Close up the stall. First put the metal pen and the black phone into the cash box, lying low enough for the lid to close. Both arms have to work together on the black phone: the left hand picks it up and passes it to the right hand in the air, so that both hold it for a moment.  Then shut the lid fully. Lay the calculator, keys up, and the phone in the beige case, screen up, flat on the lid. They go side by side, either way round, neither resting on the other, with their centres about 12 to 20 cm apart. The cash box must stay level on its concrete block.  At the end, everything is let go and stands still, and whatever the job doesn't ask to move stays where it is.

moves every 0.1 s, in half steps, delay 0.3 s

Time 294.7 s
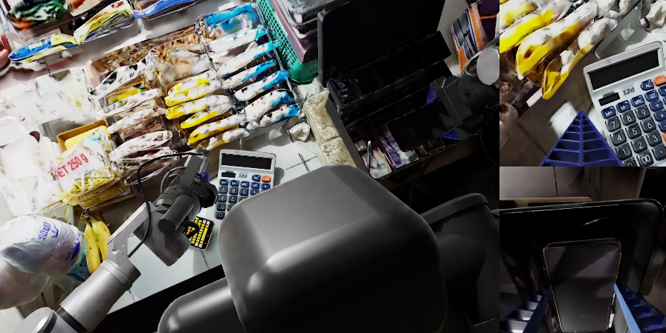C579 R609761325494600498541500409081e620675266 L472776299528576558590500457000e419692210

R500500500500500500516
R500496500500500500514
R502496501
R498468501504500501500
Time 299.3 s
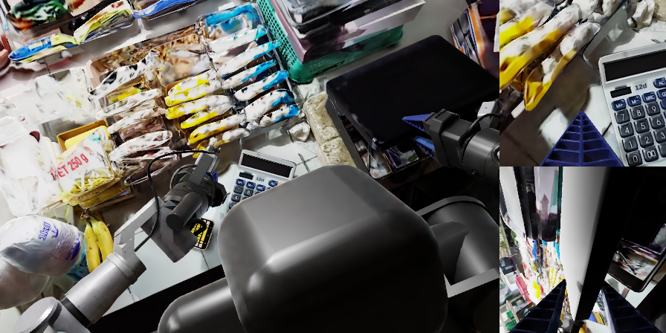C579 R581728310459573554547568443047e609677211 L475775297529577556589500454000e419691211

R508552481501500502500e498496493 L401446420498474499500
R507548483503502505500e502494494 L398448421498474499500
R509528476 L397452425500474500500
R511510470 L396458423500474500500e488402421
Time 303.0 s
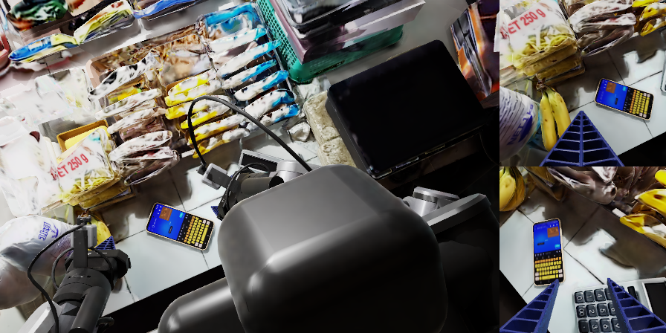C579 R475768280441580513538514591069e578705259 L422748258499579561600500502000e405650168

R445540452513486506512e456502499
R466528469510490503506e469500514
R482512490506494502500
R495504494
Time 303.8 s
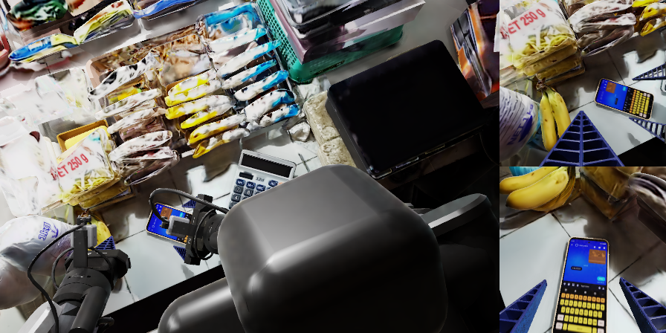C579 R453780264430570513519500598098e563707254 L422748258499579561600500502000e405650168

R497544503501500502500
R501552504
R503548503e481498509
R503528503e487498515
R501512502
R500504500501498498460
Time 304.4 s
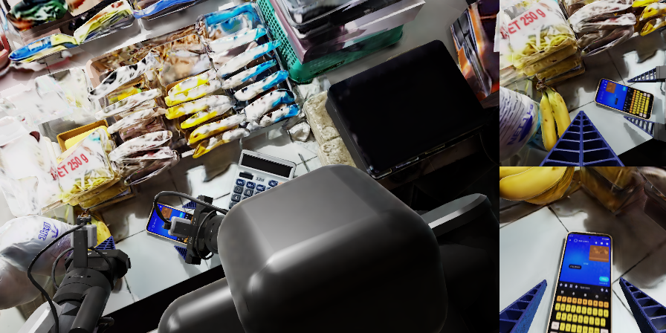C579 R452787264429569514519500598098e561707253 L422748258499579561600500502000e405650168

R500502500501498498460
R499500502500500500460
R500500500500500500460
R500500500500500500460
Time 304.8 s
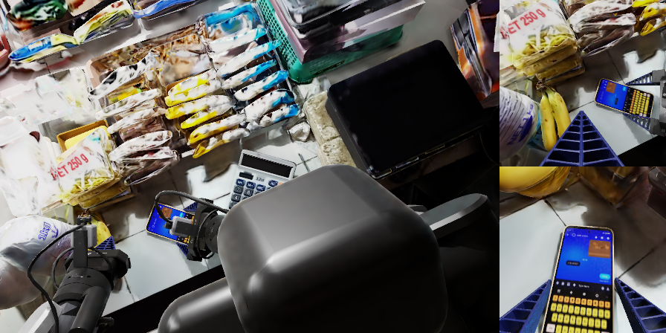C579 R453790265429570513518500598082e559707255 L422748258499579561600500502000e405650168

R499500502500500500460
R504480507
R507462512
R506436516
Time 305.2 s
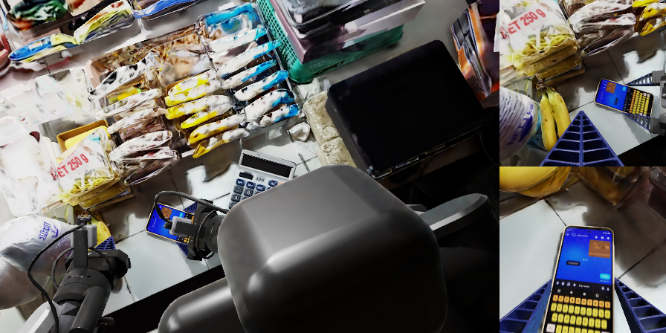C579 R453790265429570513518500598082e559707256 L422748258499579561600500502000e405650168

R507420517
R504430516
R499446510e515492532
R498472506e508494523
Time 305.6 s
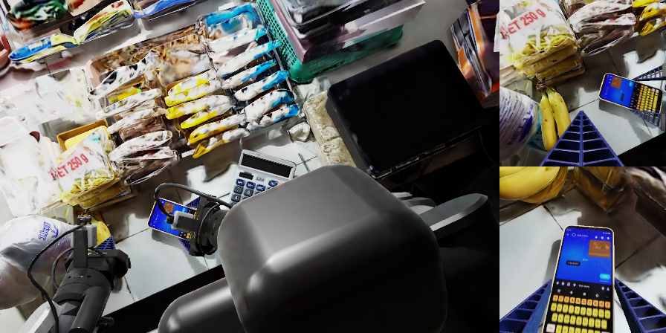C579 R456780268431571513519500598082e564706260 L422748258499579561600500502000e405650168

R498490501
R499496498
R498496499
R496496499
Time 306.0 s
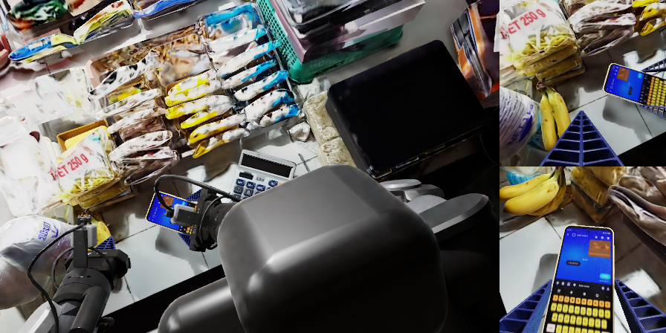C579 R456774270430570513519500598082e567705264 L422748258499579561600500502000e405650168

R496496499
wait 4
R511494505
R522490511500504500490
R541484523502508501490
R553476531500512500490
R579464549501516498490
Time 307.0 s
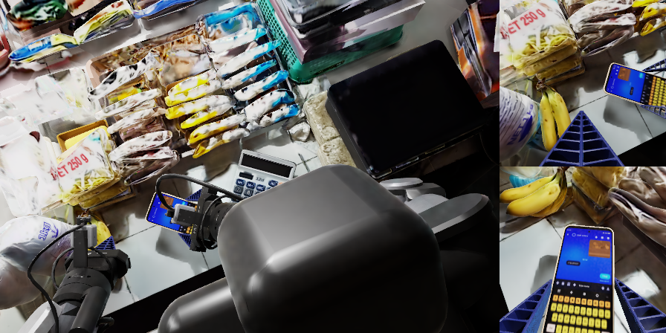C579 R457773270429569513519500598082e569705264 L422748258499579561600500502000e405650168

R595450558500520500490
R608446564500522500490
R610442564500522500490
R610442564500522500490
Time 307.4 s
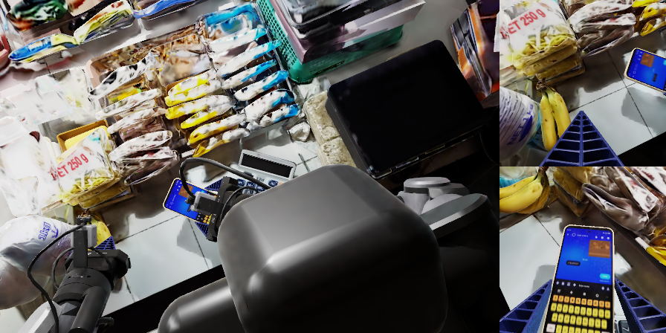C579 R471767278431570520528500596082e581703265 L422748258499579561600500502000e405650168

R610442564500522500490
R612444565500520500490
R612444565502520501490e588426487
R615448564502524499490e580420478
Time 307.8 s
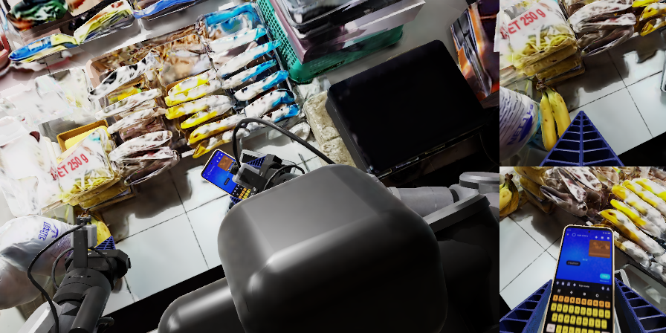C579 R494756291436570530543500590082e601694265 L422748258499579561600500502000e405650168

R619454563501526498490
R623462562500526500490
R626470559501528498490
R633482552501530496490
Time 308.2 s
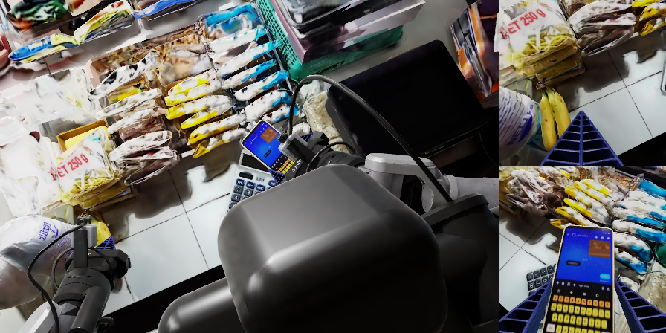C579 R517745303442570540557500582082e619677263 L422748258499579561600500502000e405650168

R633486550501530498490e536414450
R630494547499530498490
R626498546499530496490
R594514535501520496490
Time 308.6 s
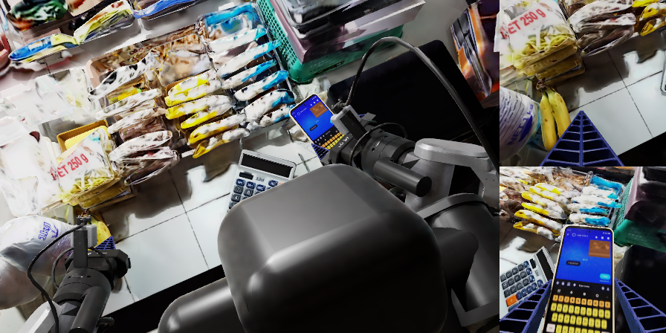C579 R542739315451570551573501569082e630657259 L422748258499579561600500502000e405650168

R568528525501512496490
R543538515501506498490
R531542514
R517530507
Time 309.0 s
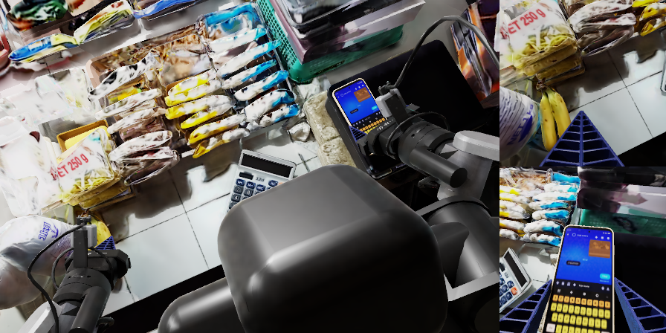C579 R563740322460571558583501555082e633648251 L422748258499579561600500502000e405650168

R509514505
R503502503500500500516
R504500501501500498516
R506498502501500498514
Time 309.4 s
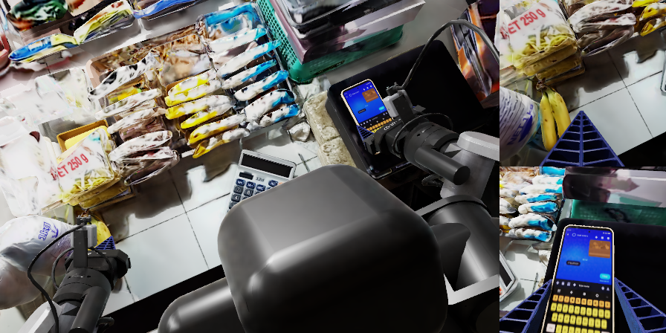C579 R568747324462571559584501554082e632651250 L422748258499579561600500502000e405650168

R504498501
R501478504493498494500
R496460505485494487500
R459452496480484482500
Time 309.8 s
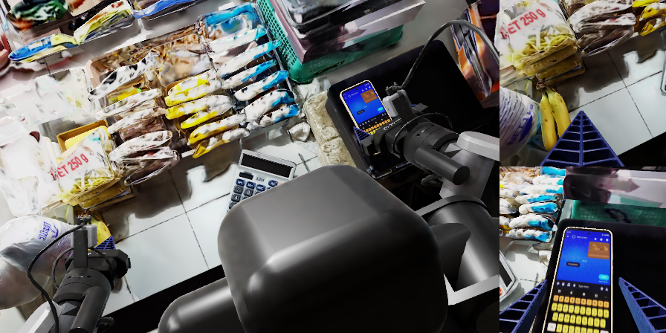C579 R568746324462571559584501554097e632650252 L422748258499579561600500502000e405650168

R430458483476478476500
R402476471477472479500
R391492467480468482500
R382518460474466490492
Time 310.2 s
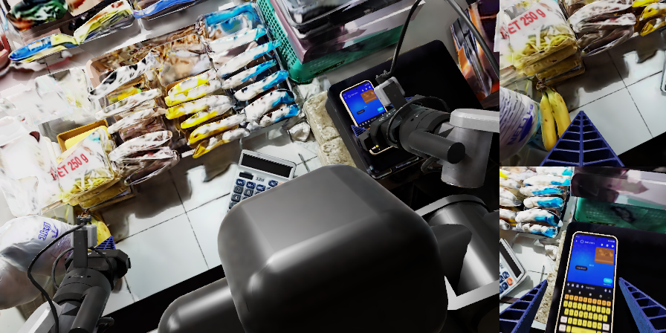C579 R563740323466582546581500559097e630641267 L422748258499579561600500502000e405650168

R389534467470466495492
R421558478465472500483
R436570485463474506487
R454584492462478507480
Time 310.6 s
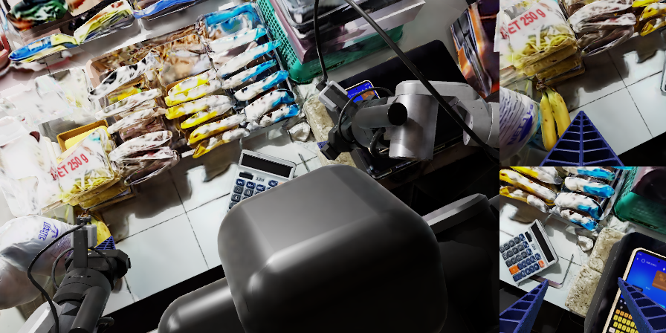C579 R541741314468592522565505576092e621654284 L422748258499579561600500502000e405650168

R462588493460478509486
R472584496462482507481
R476576497467486507488
R484556497475490505489
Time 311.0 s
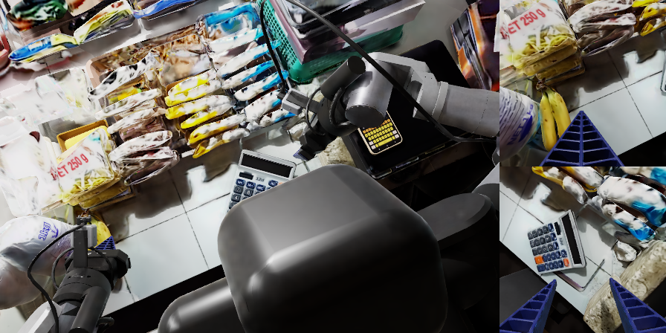C579 R527755309461591488546531583069e606670292 L422748258499579561600500502000e405650168

R494538500485496502495
R499518502494498500500
R504508501
R504502501
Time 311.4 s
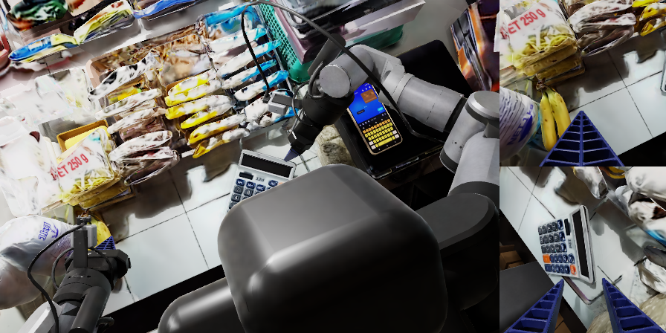C579 R521768307459584465534550580051e592680295 L422748258499579561600500502000e405650168

hold
hold
hold
R497522495
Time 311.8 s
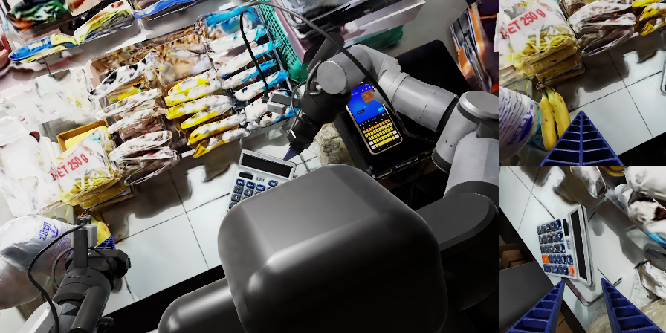C579 R521769307459583463534551579050e589681295 L422748258499579561600500502000e405650168

R491542487499502498500
R489550482
R491548483
R490542484
R490538484
R490534484
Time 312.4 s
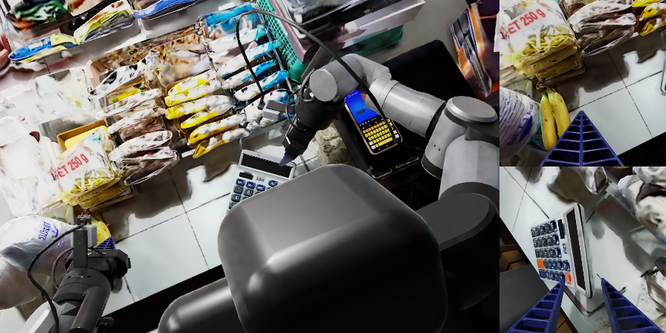C579 R518776305459583463534552578050e585685294 L422748258499579561600500502000e405650168

R490532484
R495522490
R499512496
R502506499500500500460
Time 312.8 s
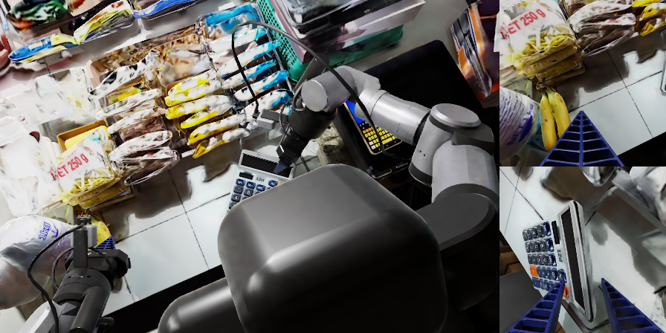C579 R515784302459583463535552578050e581688292 L422748258499579561600500502000e405650168

R502504499500500500460
R502502501500500500463
R505504504502500499467
R505504504502500499467
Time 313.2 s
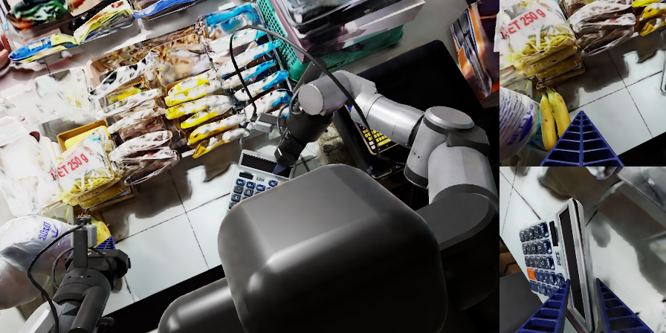C579 R514785301459583462534552578035e579689292 L422748258499579561600500502000e405650168

R505504504502500499467
R505480504496502505490
R507456504491502510490
R508422509484500518469
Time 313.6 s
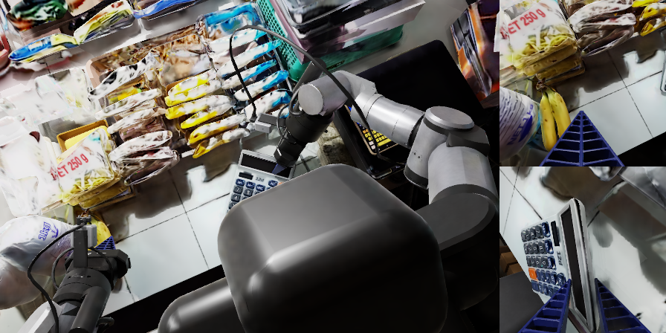C579 R514785301459583462534552578033e580689292 L422748258499579561600500502000e405650168

R505402510480500523473
R503420509484502518476
R500444506490500514476
R500470500493500508476
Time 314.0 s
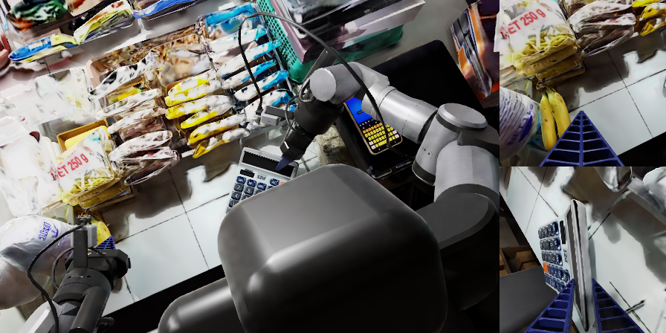C579 R516774301452575455529562573024e584687293 L422748258499579561600500502000e405650168

R501490502
hold
hold
R500496500
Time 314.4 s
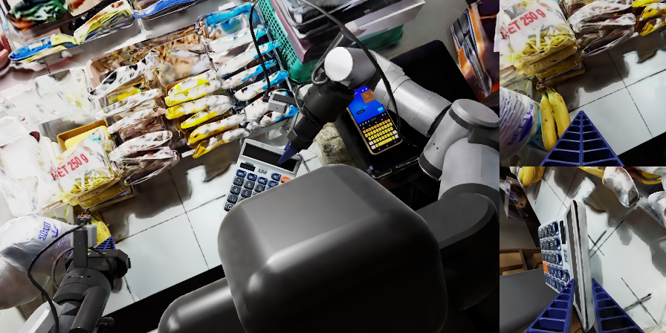C579 R516765302446568451524569568024e586685294 L422748258499579561600500502000e405650168

R500496500
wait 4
R501490502500508500490
R505480506499516498490
R510464509499528498490
R511450512498538499490
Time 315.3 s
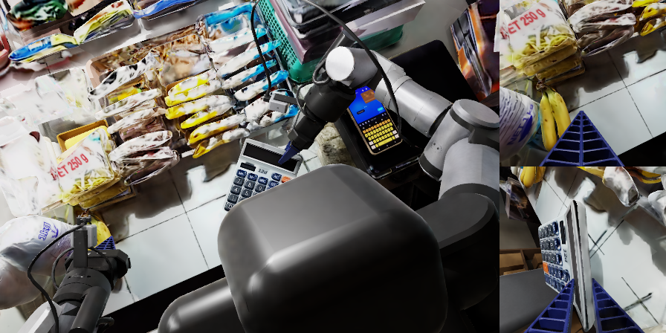C579 R516764302445568451525569568024e588685293 L422748258499579561600500502000e405650168

R517440512498546499490
R517434512497552497490
R519432512497552497490
R519432512498550499490
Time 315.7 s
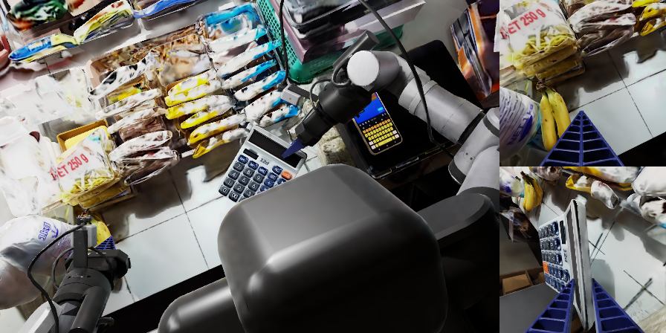C579 R519756305436568465542570558024e600681288 L422748258499579561600500502000e405650168

R528440511498552499490
R534446510499552498490
R545454511499552498490
R549458511500552500490
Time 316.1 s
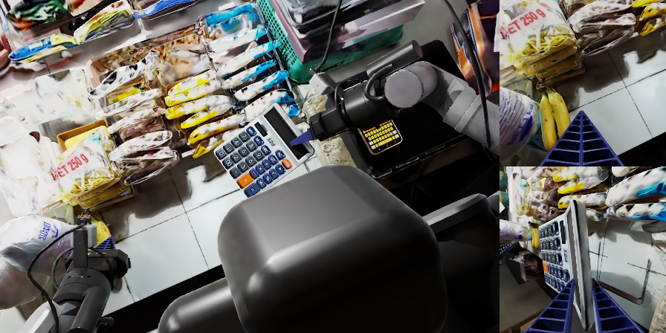C579 R523742309428569490563570535024e617670277 L422748258499579561600500502000e405650168

R564472509498552499490
R572478509498550499490
R586490511501552498490
R595496512502554499490e513488387
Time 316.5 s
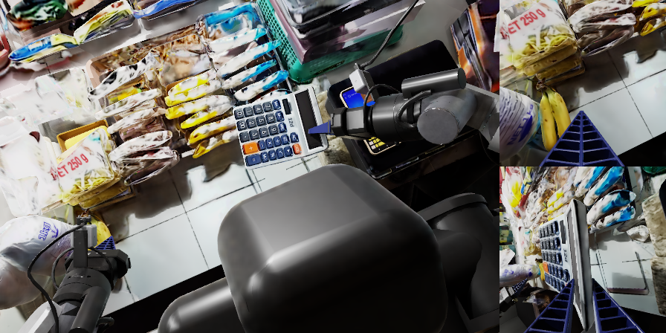C579 R533734312431570518572569506024e629655266 L422748258499579561600500502000e405650168

R599500511500554500490e502516367
R600498515500554500490
R602498516502554501490
R600498515502554501490
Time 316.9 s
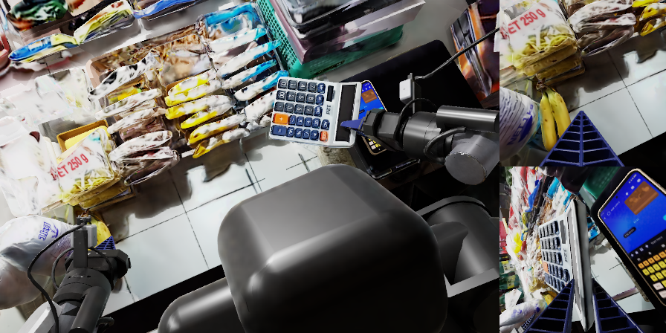C579 R554732315446571545568568474024e632648244 L422748258499579561600500502000e405650168

R600498515502556501490
R599496517502556501490
R599496517502554501490
R599496519502554501490
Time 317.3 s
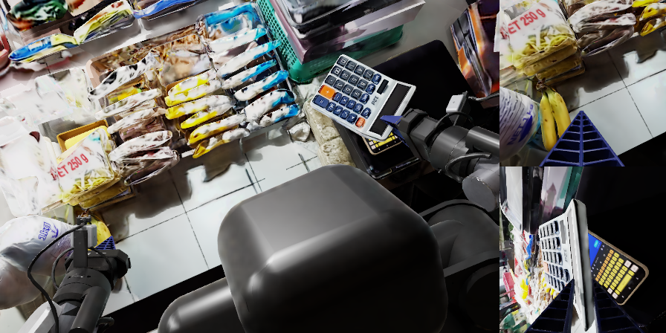C579 R573732318465571561555568452024e627653224 L422748258499579561600500502000e405650168

R582502518502542501490
R568508518504532499490
R554518516502520499490e478536497
R537524515502510501490
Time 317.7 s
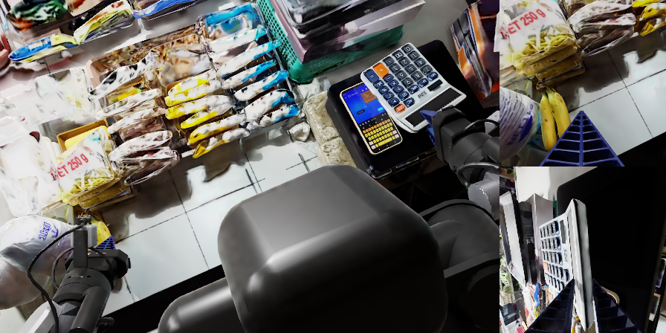C579 R594733320491571569533568434024e617664210 L422748258499579561600500502000e405650168

R531526516
R526530512
R514522508
R503512505
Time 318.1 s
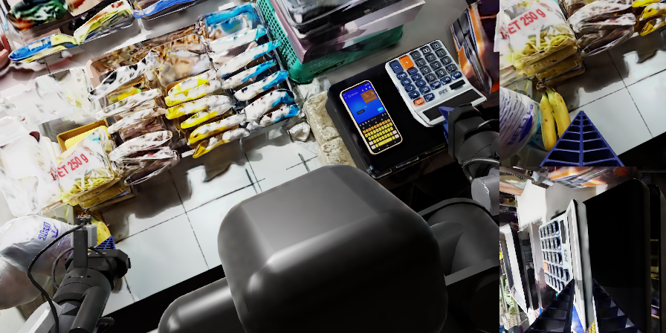C579 R604737323500570571524569432024e614670210 L422748258499579561600500502000e405650168

R497502503500500500518
R497500503500500500518
R499498504502500501515
hold
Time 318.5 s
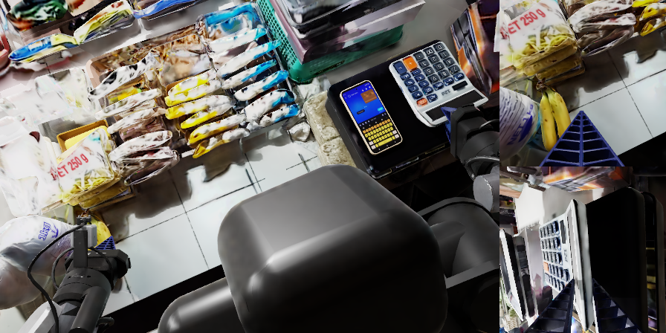C579 R606741324500571571524569431025e614671211 L422748258499579561600500502000e405650168

hold
hold
hold
R500490485500498500500
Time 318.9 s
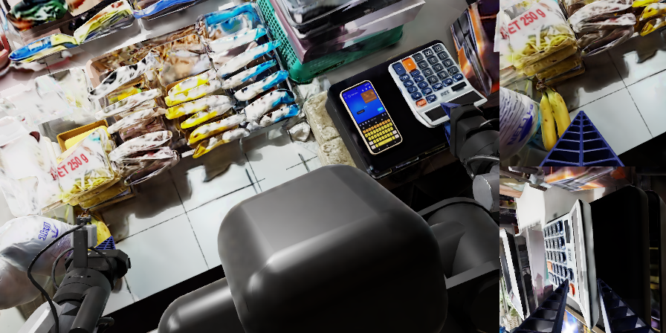C579 R606740325500570571524569432040e614670211 L422748258499579561600500502000e405650168

R500476473500494500500
R499456460501490498500
R500446452501488498500
R500454458500488500500
R501462469500490500500
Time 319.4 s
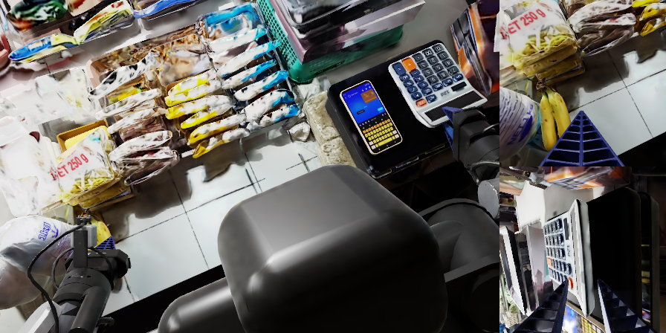C579 R606737321498570571525569432040e616664209 L422748258499579561600500502000e405650168

R501480484
R499494496
R498498501
R497496503
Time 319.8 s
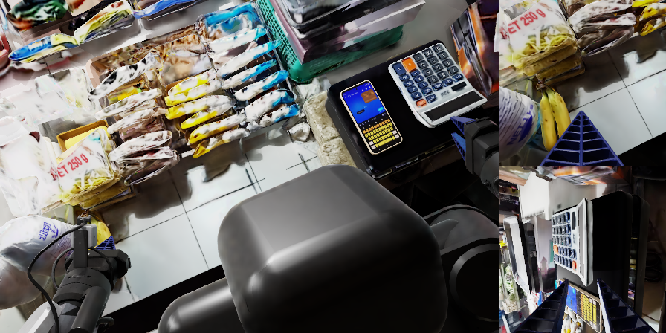C579 R606729313493570571530569434040e619648205 L422748258499579561600500502000e405650168

R497496503
R498498501
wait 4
R500500500500500500540 L500500500500500500540
R500500500500500500540 L500500500500500500540
R500500500500500500535 L500500500500500500540
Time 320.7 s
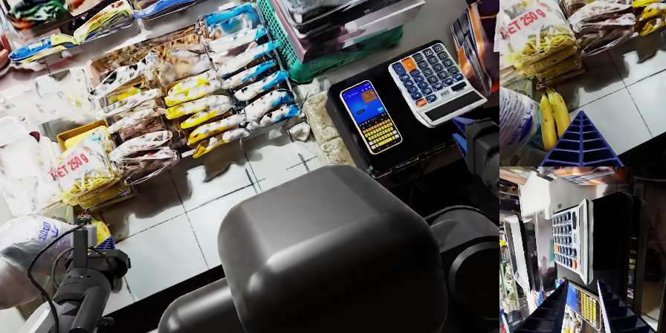C579 R606728313492570571530569435040e619647205 L422748258499579561600500502000e405650168

R500500500500500500516 L500500500500500500540
R500500500500500500506 L500500500500500500540
L500500500500500500531
L500500500500500500515
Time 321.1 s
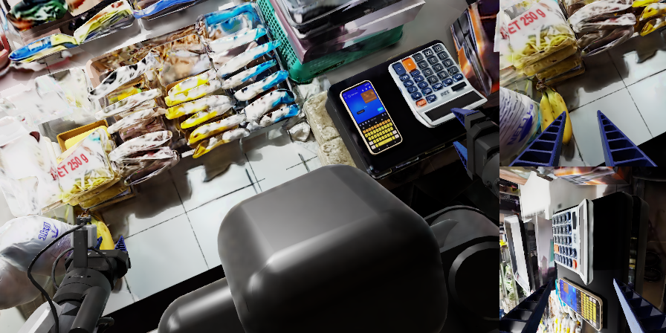C579 R606728313492570571531569435086e619647205 L422748258499579561600500502051e405650168

L500500500500500500505
hold
hold
hold
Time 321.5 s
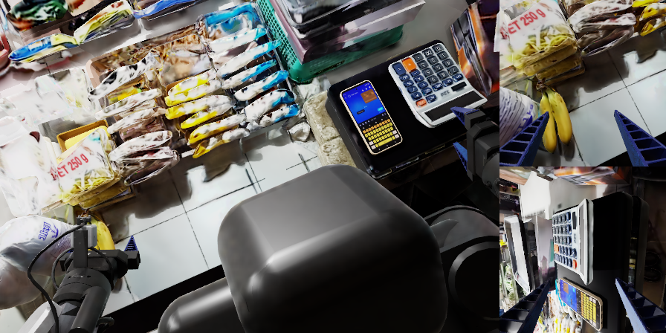C579 R606728313492570571531569435089e619647205 L422748258499579561600500502089e405650168

hold
hold
hold
hold
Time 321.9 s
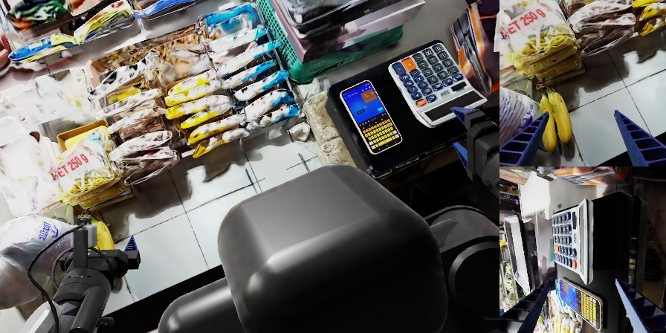C579 R606728313492570571531569435089e619647205 L422748258499579561600500502090e405650168

hold
hold
hold
hold
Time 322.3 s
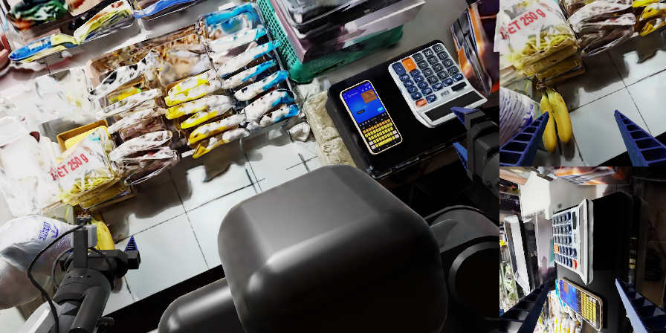C579 R606728313492570571531569435089e619647205 L422748258499579561600500502090e405650168

hold
hold
hold
hold
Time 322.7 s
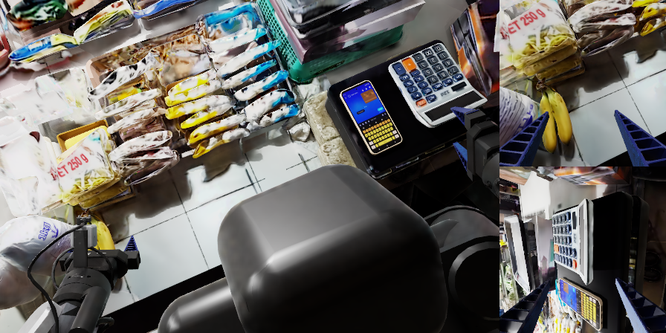C579 R606728313492570571531569435089e619647205 L422748258499579561600500502090e405650168

done
